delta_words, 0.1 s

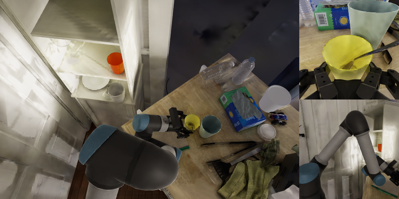R 201 954 346, 85 50 15, 17 0 -99, 65. Camera 997, 0 89 45, 100 0 0

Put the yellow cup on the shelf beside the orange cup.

R left 3 up 6 tipaway 0 close 40
